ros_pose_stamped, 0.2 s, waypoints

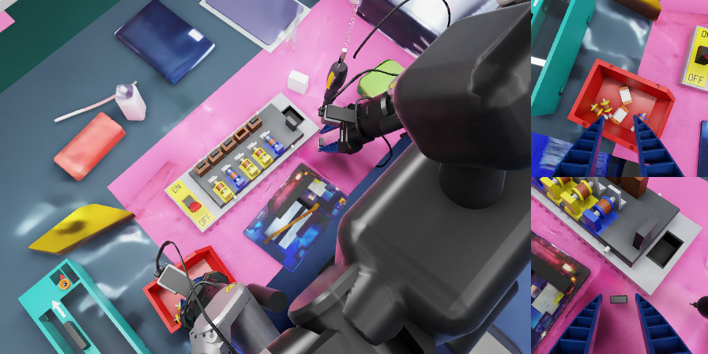R 284 -156 52, 46 37 -81, 63 -78 0, 42. L 240 340 141, 50 14 -85, 28 -96 0, 36. Camera 62 298 1150, 23 -24 -94, -73 -69 0
right_pose: {position: {x: 0.2844, y: -0.1555, z: 0.0524}, orientation: {x: -0.897, y: -0.316, z: -0.291, w: 0.103}}
right_gripper: {position: 0.0420}
left_pose: {position: {x: 0.2403, y: 0.3395, z: 0.1406}, orientation: {x: -0.953, y: -0.134, z: -0.268, w: 0.036}}
left_gripper: {position: 0.0356}

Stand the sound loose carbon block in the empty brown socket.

right_pose: {position: {x: 0.2843, y: -0.1553, z: 0.0495}, orientation: {x: -0.899, y: -0.315, z: -0.287, w: 0.104}}
right_gripper: {position: 0.0425}
left_pose: {position: {x: 0.2412, y: 0.3395, z: 0.1465}, orientation: {x: -0.952, y: -0.135, z: -0.271, w: 0.037}}
left_gripper: {position: 0.0362}
